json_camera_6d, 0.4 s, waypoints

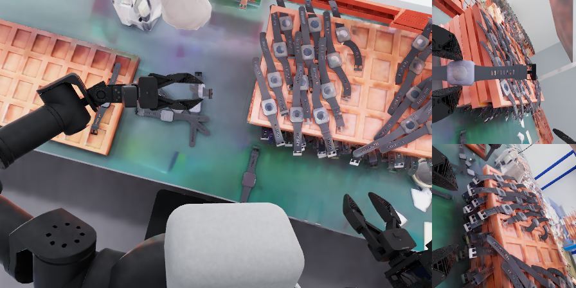R 348 122 862, -29 -73 61, 90 1 44, 78. L -45 -142 942, 96 -6 28, -1 97 23, 38. Camera 1122, 0 -18 -98
{"right": {"position": [0.348, 0.122, 0.862], "rotation": [0.333, -0.681, -0.652, 0.896, 0.013, 0.444], "gripper": 0.078}, "left": {"position": [-0.045, -0.142, 0.942], "rotation": [0.283, 0.227, -0.932, -0.012, 0.972, 0.233], "gripper": 0.038}}

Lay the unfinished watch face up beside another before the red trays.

{"right": {"position": [0.261, 0.093, 0.850], "rotation": [0.558, -0.638, -0.530, 0.733, 0.080, 0.676], "gripper": 0.063}, "left": {"position": [-0.033, -0.137, 0.914], "rotation": [0.170, -0.379, -0.910, 0.132, 0.923, -0.360], "gripper": 0.000}}
